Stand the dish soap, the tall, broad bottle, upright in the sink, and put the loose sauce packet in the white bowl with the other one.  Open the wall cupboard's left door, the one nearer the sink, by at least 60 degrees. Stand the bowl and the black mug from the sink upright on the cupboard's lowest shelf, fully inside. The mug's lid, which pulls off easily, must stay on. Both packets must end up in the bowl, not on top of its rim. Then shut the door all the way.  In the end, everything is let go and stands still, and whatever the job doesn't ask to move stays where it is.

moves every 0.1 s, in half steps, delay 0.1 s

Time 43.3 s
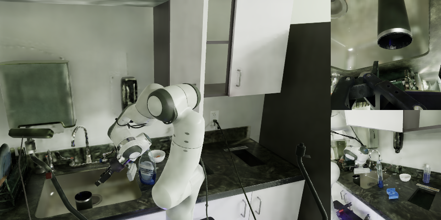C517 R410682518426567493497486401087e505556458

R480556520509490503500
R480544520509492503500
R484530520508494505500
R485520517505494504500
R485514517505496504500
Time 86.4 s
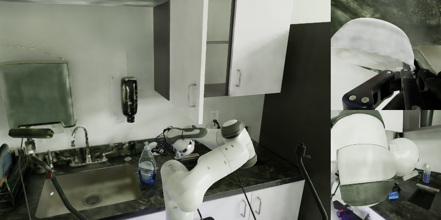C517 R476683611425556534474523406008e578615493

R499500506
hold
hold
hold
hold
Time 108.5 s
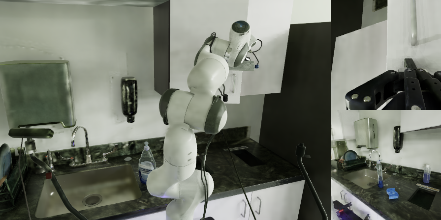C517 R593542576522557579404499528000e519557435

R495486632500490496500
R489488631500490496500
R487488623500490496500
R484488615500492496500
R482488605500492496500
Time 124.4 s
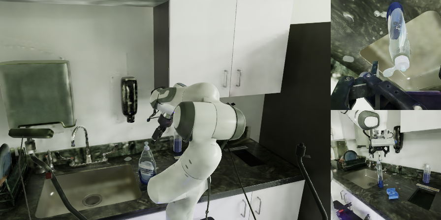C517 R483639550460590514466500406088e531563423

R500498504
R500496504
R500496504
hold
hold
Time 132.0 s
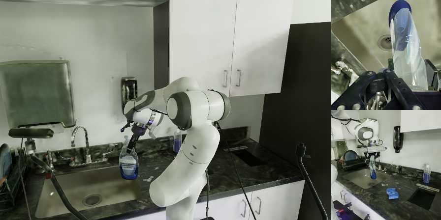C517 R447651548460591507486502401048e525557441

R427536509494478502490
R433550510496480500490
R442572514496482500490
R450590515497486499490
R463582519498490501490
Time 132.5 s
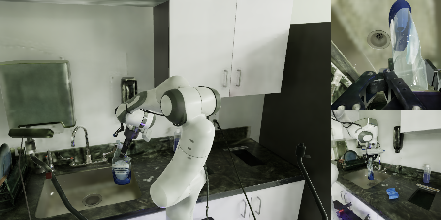C517 R438658546460592501497500400048e519556449

R473588520498494501490
R480594517498496501490
R484602515499496498490
R489584512
R490588511
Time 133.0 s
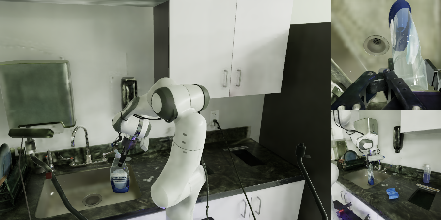C517 R435673547462592499499498400048e511555458

R490590511
R492592510500498500490
R497574509
R497570509
R495560510
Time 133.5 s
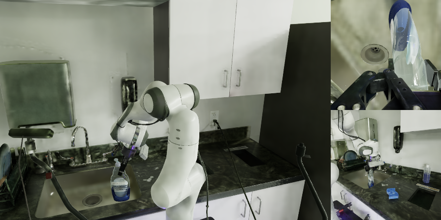C517 R434686547463593498500498400048e504557465

R493554512
R495552510
R495548510
R493544512
R492536510
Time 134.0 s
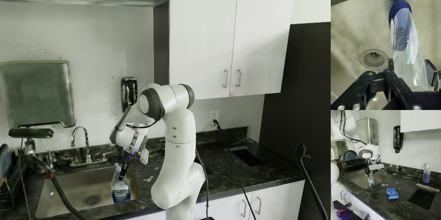C517 R435693547463593498500497400048e500558468

R490532511
R492532513
R492534513
R492534513
R492532513
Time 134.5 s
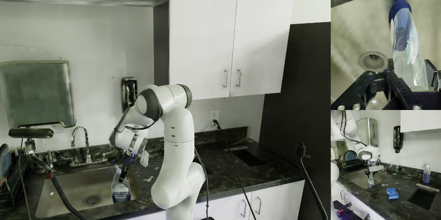C517 R435696547463593498500497400048e498559470

R491526515
R491522515
R491518515
R493518514500498500540
R492518513500498500540
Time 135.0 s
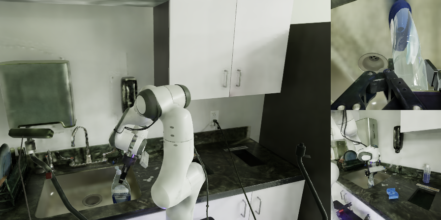C517 R435697547463593498500497400048e496559471

R493518512500498500540
R495516508500500500532
R499514503499500498520
R502510499499500498508
R503504498
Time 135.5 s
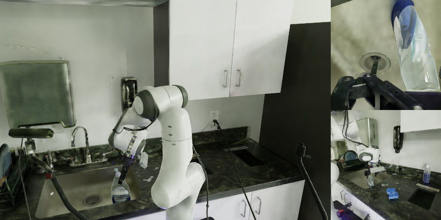C517 R433699549463593497500497400088e494560473

hold
R502496496
R502496496
R502496496
R502496496
R502496496
R502496496
R502496496
R502496496
R502496496
R502496496
R502496496
R502496496
R502496496
R502496496
R502498496
hold
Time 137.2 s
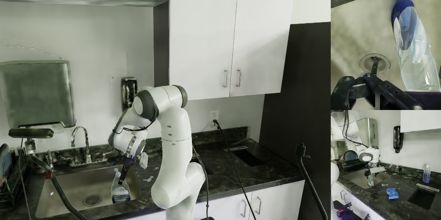C517 R434699549463593497500497400088e494560474

hold
hold
R506486501
R511470502
R518454502
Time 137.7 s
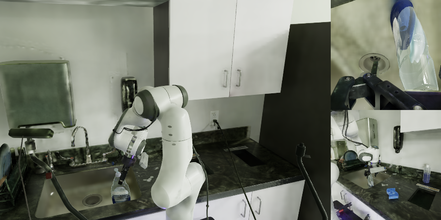C517 R434699548463593498500498400088e495560473

R527444501
R532438498
R536434496
R540422496
R544408498494502499500
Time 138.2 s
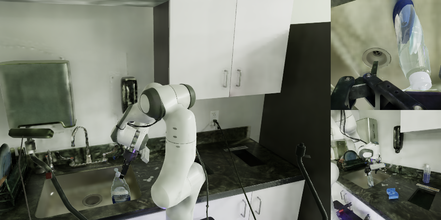C517 R436689549462593499502500400088e502557467

R547396498496504498500
R549388499496504498500
R544402498496504498500
R538420497496504498500
R531452499495504496500
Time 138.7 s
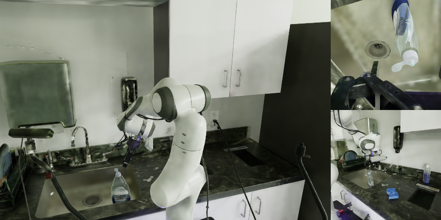C517 R441671549461592499502500400088e513555456

R524480501494504494500
R519498504494504494500
R518506505496504493500
R517506508496504493500
R517504508496504493500
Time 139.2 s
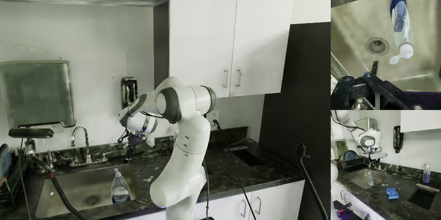C517 R443666548461592499502500400088e517555452

R514504507497504495500
R508502509
R503500508
R497498507
R496498505
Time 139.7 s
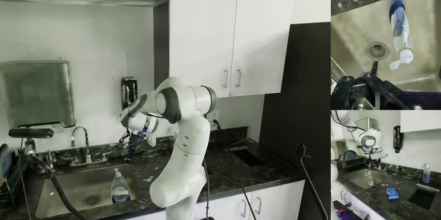C517 R445667548463593498500498400088e517555452

R496498505
R496500505
R498502504
R498504504
R497506502
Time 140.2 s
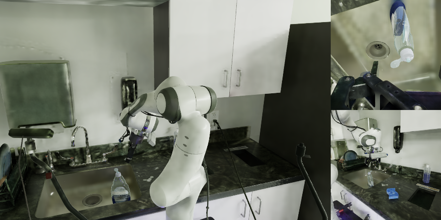C517 R445666549463593498500498400088e517555452

R498506501
R498504501
hold
hold
hold
hold
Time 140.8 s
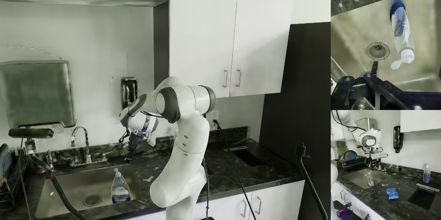C517 R445667549463593498500498400088e516555453

hold
hold
hold
hold
hold
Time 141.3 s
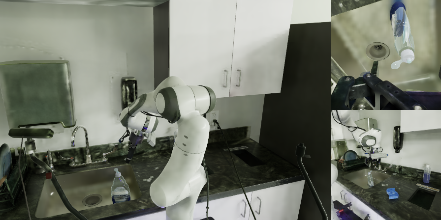C517 R445667549463593498500498400088e516555453

hold
hold
hold
hold
hold
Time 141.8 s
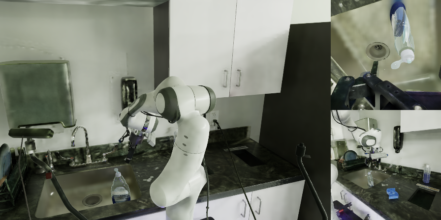C517 R445667549463593498500498400088e516555453

done
